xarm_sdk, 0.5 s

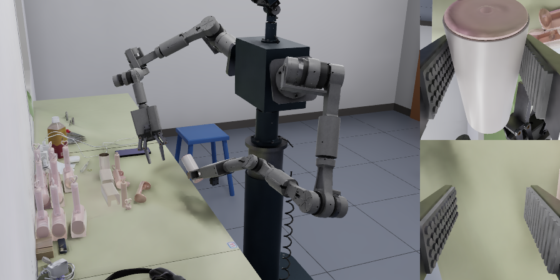R 406 -109 137, -13 38 -92, 93 -28 -24, 46. L 285 5 107, 31 -85 -44, 94 35 0, 41. Base. Camera 771 1597 846, -30 -89 -34, -95 32 0
right.set_servo_cartesian([405.6, -108.9, 137.0, -165.2, -18.5, 68.6])
right.set_gripper_position(481)
left.set_servo_cartesian([284.7, 4.7, 106.6, -179.4, 64.2, 110.7])
left.set_gripper_position(429)
base.move(0.0, 0.0, 0.0)

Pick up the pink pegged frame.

right.set_servo_cartesian([429.2, -114.1, 121.1, -169.8, -12.6, 69.2])
right.set_gripper_position(575)
left.set_servo_cartesian([284.8, 6.7, 102.5, -180.0, 64.4, 110.0])
left.set_gripper_position(317)
